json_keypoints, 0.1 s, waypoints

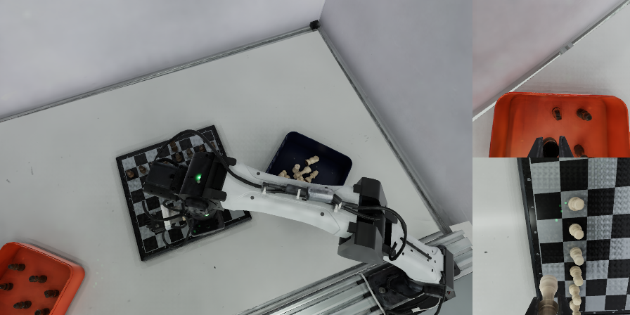R 282 12 102, 0 14 -99, 100 -7 -1, 15. L 290 481 128, 37 39 -84, 77 -64 4, 12. Camera 127 -12 771, 36 -14 -92, -36 -93 0
{"right": {"points": [282.3, -4.6, 220.8, 264.4, 13.6, 102.3, 299.1, 11.1, 101.8]}, "left": {"points": [246.0, 434.3, 228.8, 302.7, 471.3, 128.4, 278.3, 491.6, 127.1]}}

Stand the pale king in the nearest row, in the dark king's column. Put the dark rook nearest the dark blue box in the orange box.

{"right": {"points": [284.0, 6.3, 211.0, 275.3, 22.3, 92.0, 295.3, 21.1, 92.1]}, "left": {"points": [230.8, 451.1, 204.9, 278.5, 493.5, 102.9, 262.9, 505.9, 102.7]}}
